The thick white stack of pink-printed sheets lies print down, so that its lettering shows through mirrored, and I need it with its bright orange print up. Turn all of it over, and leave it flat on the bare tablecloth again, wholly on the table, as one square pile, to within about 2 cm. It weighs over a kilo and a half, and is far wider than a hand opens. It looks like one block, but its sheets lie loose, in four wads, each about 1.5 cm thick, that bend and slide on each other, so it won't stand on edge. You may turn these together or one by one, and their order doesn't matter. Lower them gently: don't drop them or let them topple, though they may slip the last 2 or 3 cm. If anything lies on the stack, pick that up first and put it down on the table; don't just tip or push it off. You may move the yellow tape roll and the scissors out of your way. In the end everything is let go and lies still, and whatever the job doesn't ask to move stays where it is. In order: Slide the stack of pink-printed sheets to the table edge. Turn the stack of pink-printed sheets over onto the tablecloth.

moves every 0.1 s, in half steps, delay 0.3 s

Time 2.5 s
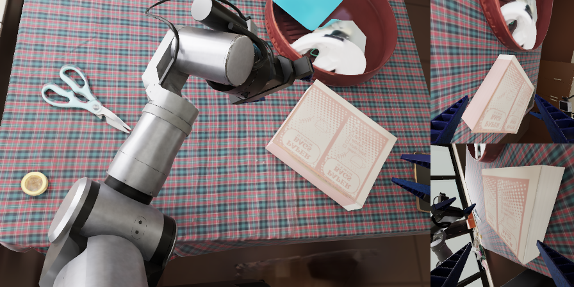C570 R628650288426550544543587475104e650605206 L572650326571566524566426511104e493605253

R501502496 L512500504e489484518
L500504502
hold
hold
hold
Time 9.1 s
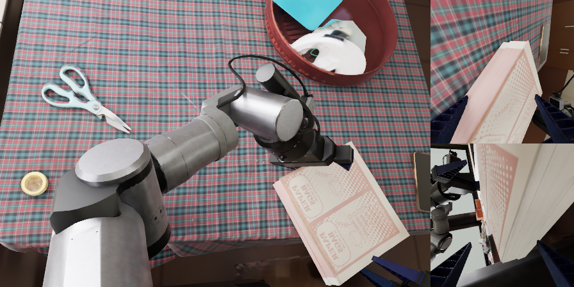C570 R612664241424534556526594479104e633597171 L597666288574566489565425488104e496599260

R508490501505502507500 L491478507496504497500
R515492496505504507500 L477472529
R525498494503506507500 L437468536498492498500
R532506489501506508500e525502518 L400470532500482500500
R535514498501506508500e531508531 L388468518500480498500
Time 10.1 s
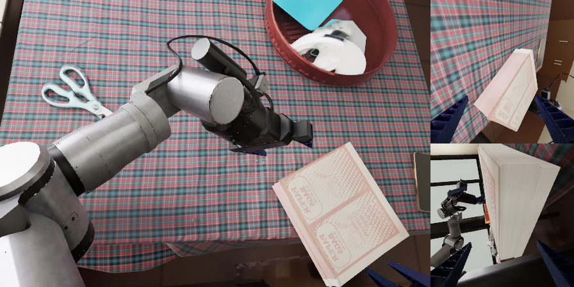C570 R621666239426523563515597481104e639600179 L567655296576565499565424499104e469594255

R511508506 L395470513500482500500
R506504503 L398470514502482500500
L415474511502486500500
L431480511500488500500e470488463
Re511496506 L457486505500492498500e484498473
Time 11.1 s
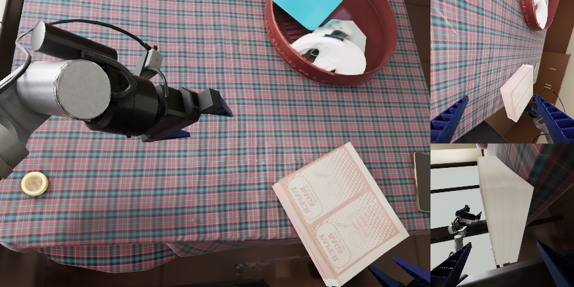C570 R624669240427521565511598481104e643602187 L528644302575564517563423514104e444584237

hold
hold
hold
hold
R479504519
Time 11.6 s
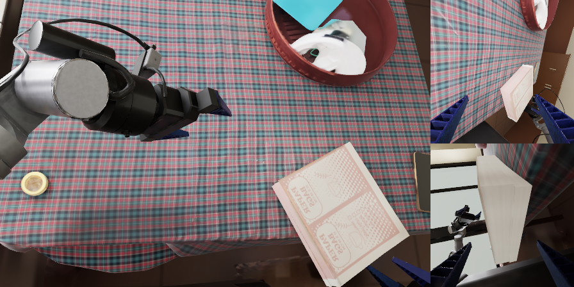C570 R624669240427520565511598482104e643603187 L528644302575564517563423514104e444584237

R459510538
R449508540500498502500
R452508535
R461506526
R471506518
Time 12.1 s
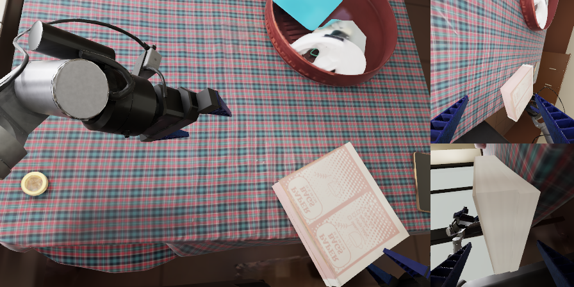C570 R619671247427520565511598481104e641604186 L528644302575564517563423514104e444584237

R484496510
R489486504
R494470501500500502482
R495458503500500502482
R497458508502500500474
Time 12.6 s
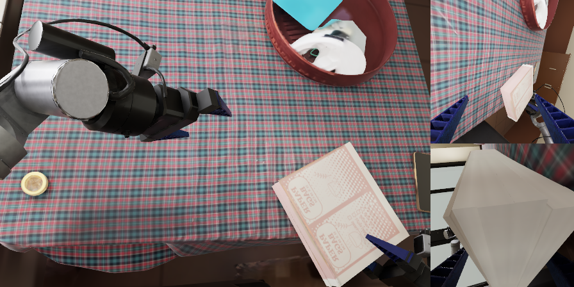C570 R612670251426520565511598481104e637604184 L528644302575564517563423514104e444584237

R494458509504498501482
R494470509502500500479
R497480506502500500487
R499486504502500502460
R499490504502500502460
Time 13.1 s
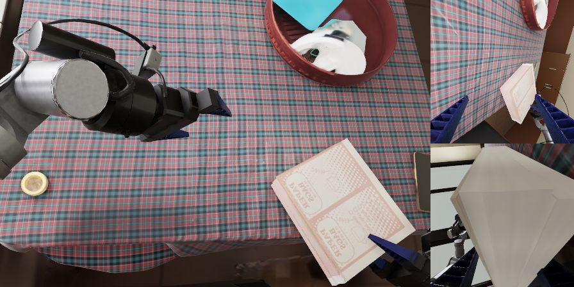C570 R611664252426521564511597480071e637601179 L528644302575564517563423514104e444584237

R499492504502500500460
R499494504502500500460
R500494502502500500460
R500494502
R500494502
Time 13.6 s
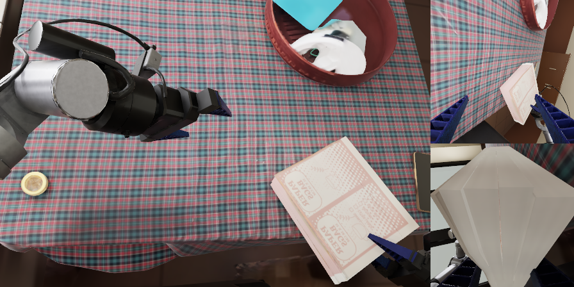C570 R611662253426521564511597481058e636600177 L528644302575564517563423514104e444584237

R500496502
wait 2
R499488504496500499490
R501478508494500497490
R499452520485500492490
R499432532478500486490
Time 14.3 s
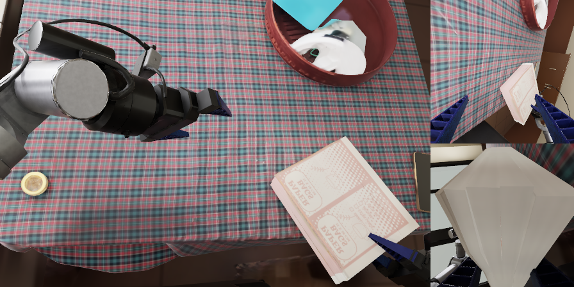C570 R611661253426521564510597480058e637598176 L528644302575564517563423514104e444584237

R496416548475498482490
R494410560471498479490
R490416571469498479490
R484426576469496481490
R481436582471496481490e605452600
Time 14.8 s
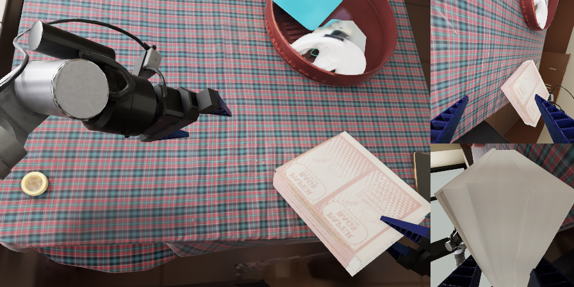C570 R612646262431545557521588457057e647586173 L528644302575564517563423514104e444584237

R481440592473496479490e598454631
R484444601473498479490
R483448605473500479490
R485454607470502483490
R487462605472504485490
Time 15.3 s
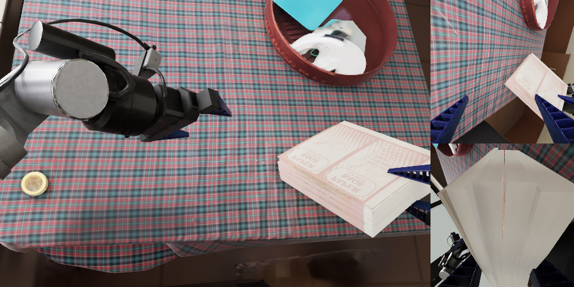C570 R609634278440570538534565432057e668572192 L528644302575564517563423514104e444584237

R492470578487506490490
R490472571485512494490
R490474577475520494490e467526602
R487468579478528498490
R485466566485532504490
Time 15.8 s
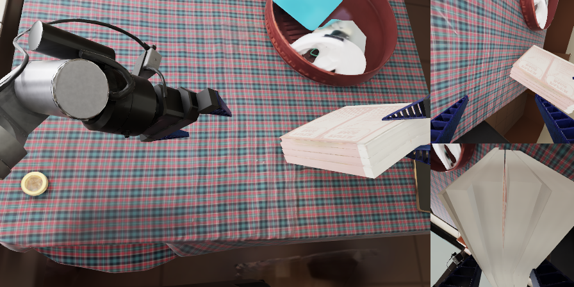C570 R606626297451585518538540417057e675560230 L528644302575564517563423514104e444584237

R491478541485536506490
R493482531487538506490
R494482527491540507490
R494480527493540507490
R496484522493540507490
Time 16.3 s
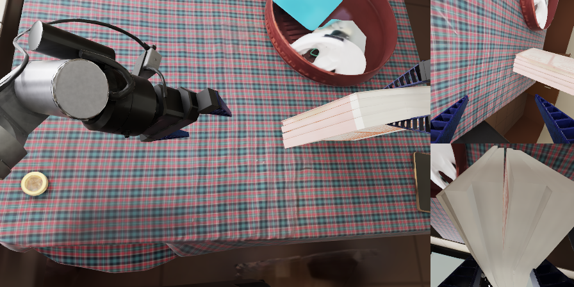C570 R604623308455589510514518403057e670563245 L528644302575564517563423514104e444584237

R496486522493540507490
R495486521494540509490
R495486521494540509490
R495486521495538507490e504500490
R495486521495538507490e503502492
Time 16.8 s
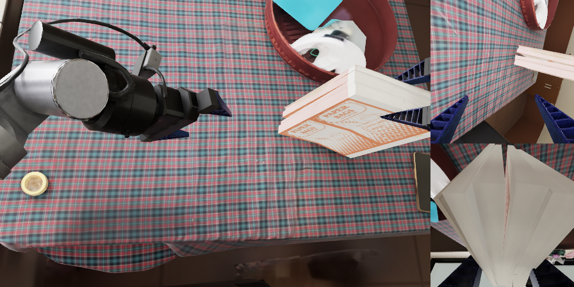C570 R602622310455588515477505403057e671561243 L528644302575564517563423514104e443584237

R490484523494540509490
R491484521494540509490
R492486523495538507490
R491488521495538507490
R489488520494538509490
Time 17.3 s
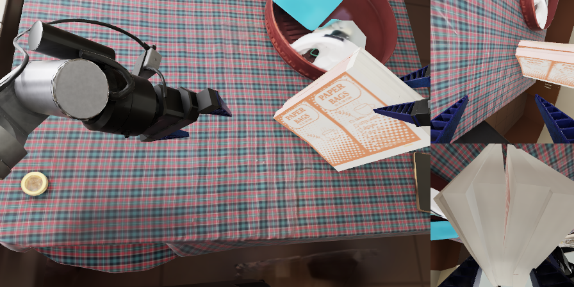C570 R601621312457588522441492419057e672560241 L528644302575564517563423514104e443584237

R488486524494538509490
R488488524494538509490
R488490524494538509490
R488492522494538511490
R490494523494536511490e492524509
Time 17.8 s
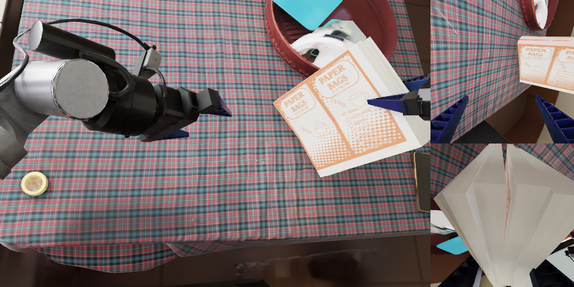C570 R600622314461588526417480447057e672561241 L528644302575564517563423514104e443584237

R492496523494534515490e493528503
R492496523493534519490
R493502519494530527490
R490506513497526534490
R486512500496520540490
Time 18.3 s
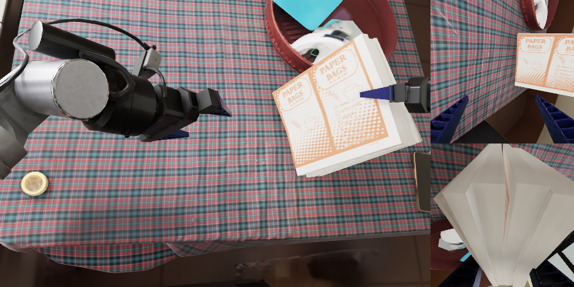C570 R598625315462588528408468477057e671565241 L528644302575564517563423514104e443584237

R483516491497514542490
R485522492499510542490
R489528494501508543490
R498538498501508545490e471584443
R508546501501508545490e455596450
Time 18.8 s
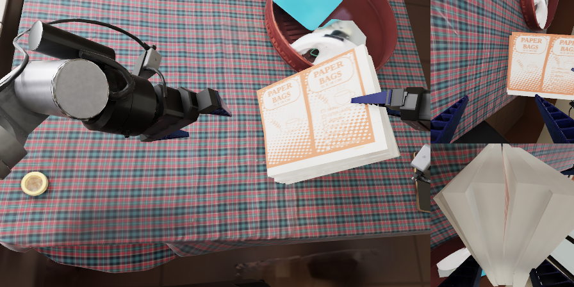C570 R595632310439574528422438495057e671575231 L528644302575564517563423514104e443584237

R521550509499508542490
R528552513499508542490
R532550515498508538490
R532550515497506532490
R526544514498504526490
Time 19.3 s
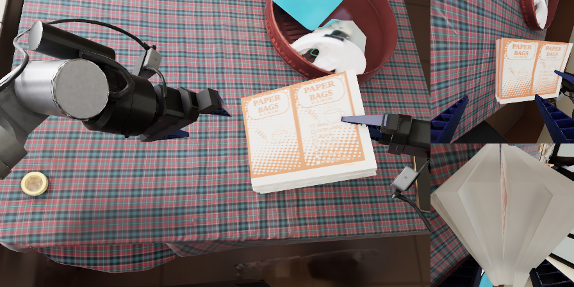C570 R596645307416547528450414496057e662593222 L528644302575564517563423514104e443584237

R522540514498504522490
R518534511499504518490
R515528510498504514490
R511518510499504508490
R507512509499502504490
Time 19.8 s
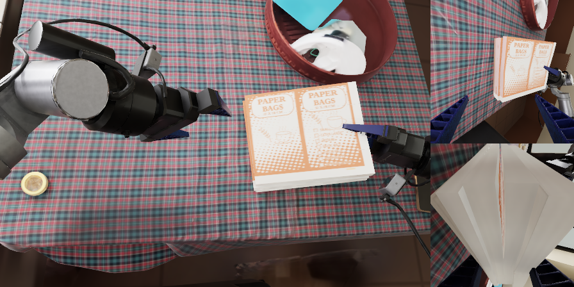C570 R601656308408527528472404498057e651603230 L528644302575564517563423514104e443584237

R505506507
R503504505
R503502505
R503502505
R503502505
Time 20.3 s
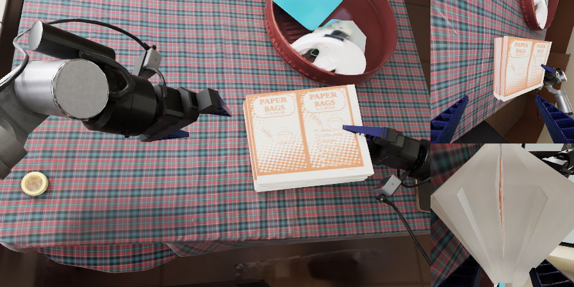C570 R602658309407522529476403498057e647604237 L528644302575564517563423514104e443584237

R502502502
hold
hold
hold
hold
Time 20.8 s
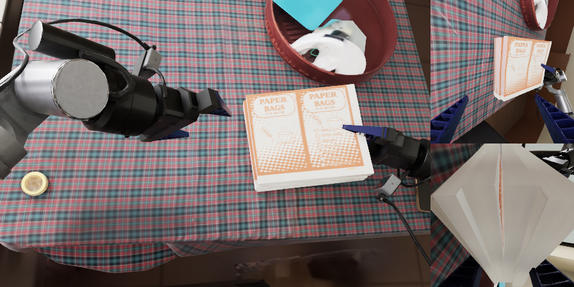C570 R602658309407523529476403498057e647604237 L528644302575564517563423514104e443584237

R502504500498502498490
R502506500499502494490
R502508500500500490490
R500508498500498490490
R503512496500500488514
R503516496500500488507
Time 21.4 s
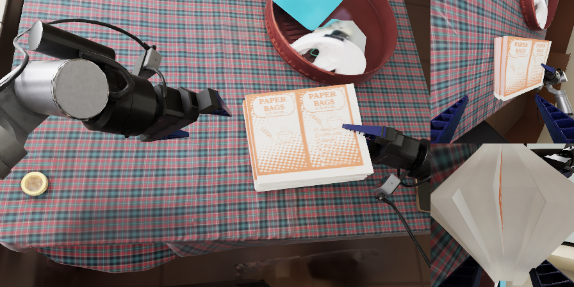C570 R602659309408525530474403499057e648604235 L528644302575564517563423514104e443584237

R503516494500500488526
R500504498502498490518
R503506496502498490529
R504506499499500492519
R524506500499500496510
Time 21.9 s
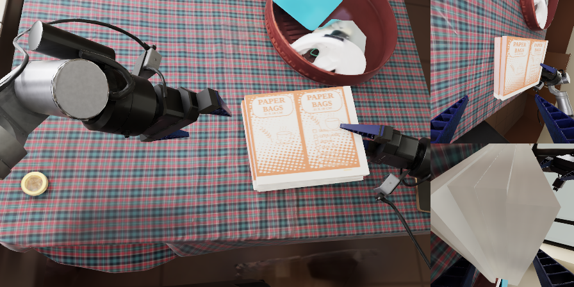C570 R602661309410533530465406498079e650603232 L528644302575564517563423514104e443584237

R542502501
R552500506
R551496508
R551494508
R551492508
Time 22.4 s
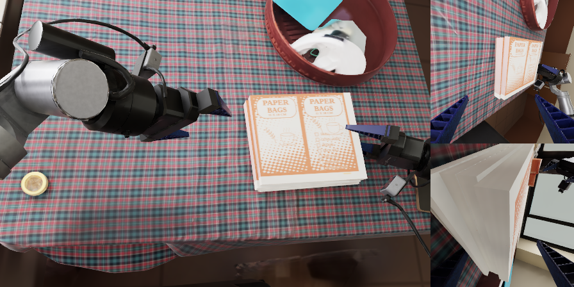C570 R608662309412537529461408498104e652602233 L528644302575564517563423514104e443584237

R544466493
R538442476
R532426465
R526420464
R516454476
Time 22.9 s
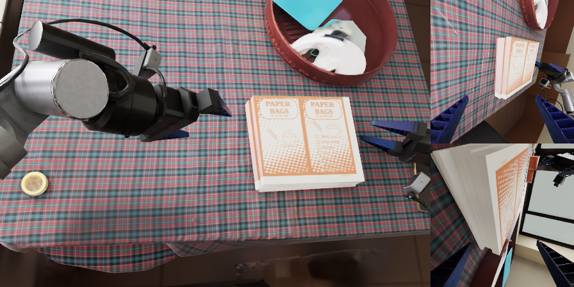C570 R620656309411535530462407498104e654598237 L528644302575564517563423514104e443584237

R504492488
R499508494
R501508494
R501508496
R501508496
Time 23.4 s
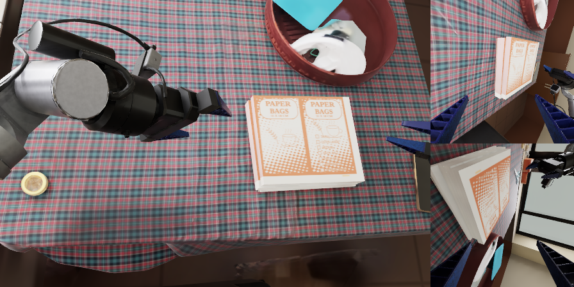C570 R624643305411536530462408497104e663593225 L528644302575564517563423514104e443584237

R501506496
R500504498
hold
hold
hold
hold
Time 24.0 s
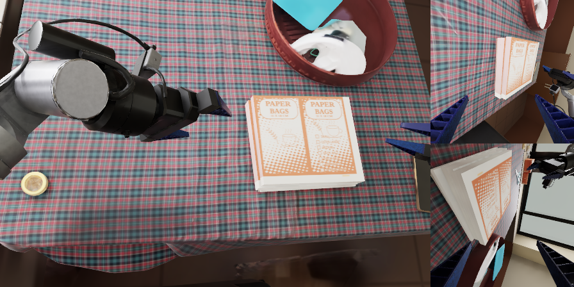C570 R624644304412536530462408498104e663593224 L528644302575564517563423514104e443584237

hold
hold
hold
hold
hold
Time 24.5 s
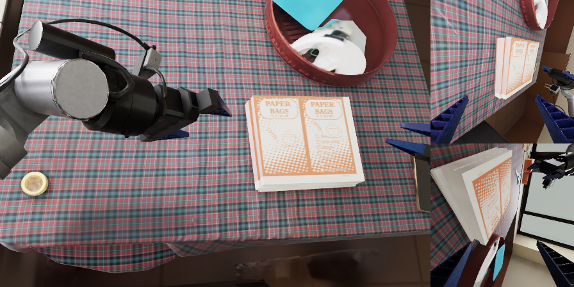C570 R624644304412536530461408498104e663593225 L528644302575564517563423514104e443584237

hold
hold
hold
hold
hold
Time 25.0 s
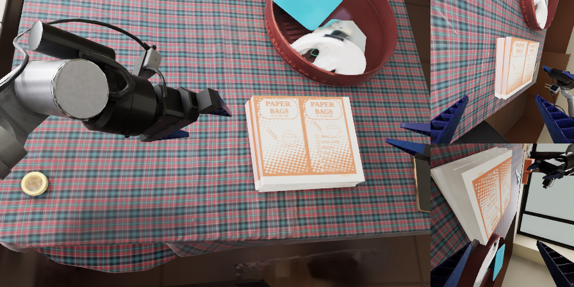C570 R624644304412536530461408498104e663593225 L528644302575564517563423514104e443584237

done
